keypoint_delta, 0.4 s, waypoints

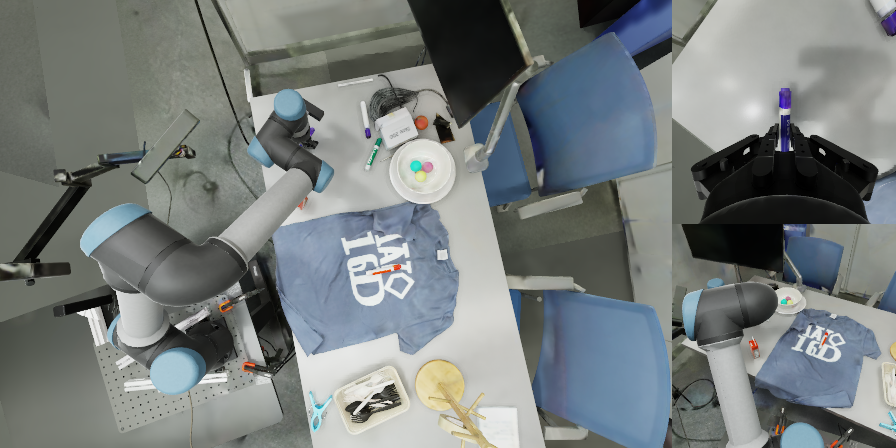R -116 1031 343, 0 100 0, 84 0 -54, 17. Camera 1084, 0 100 7, 100 0 0

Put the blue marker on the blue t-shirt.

R550456429515500493484500509
